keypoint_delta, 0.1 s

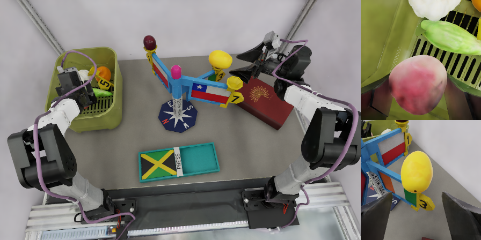R 211 551 518, -91 -1 42, 42 0 91, 83. L -444 708 449, -47 66 58, 86 19 47, 73. Camera 816, -1 89 45, 100 1 0

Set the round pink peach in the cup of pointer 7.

R507498496498503500505500507 L512477507472481493539498533
